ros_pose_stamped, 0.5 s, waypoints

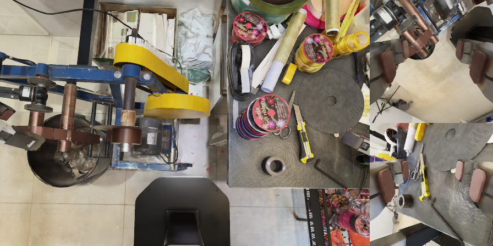R 425 -488 86, 52 59 -62, -1 -72 -69, 101. L 440 426 160, -8 -3 -100, -67 -74 8, 102. Camera 364 19 838, 13 -2 -99, 0 -100 2
right_pose: {position: {x: 0.4249, y: -0.4882, z: 0.0858}, orientation: {x: -0.893, y: 0.104, z: -0.249, w: 0.359}}
right_gripper: {position: 0.1010}
left_pose: {position: {x: 0.4404, y: 0.4256, z: 0.1598}, orientation: {x: 0.931, y: -0.362, z: -0.033, w: 0.029}}
left_gripper: {position: 0.1020}

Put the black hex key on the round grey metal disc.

right_pose: {position: {x: 0.3754, y: -0.4640, z: 0.0935}, orientation: {x: -0.837, y: -0.129, z: -0.396, w: 0.354}}
right_gripper: {position: 0.1006}
left_pose: {position: {x: 0.4406, y: 0.4231, z: 0.1598}, orientation: {x: 0.931, y: -0.362, z: -0.033, w: 0.029}}
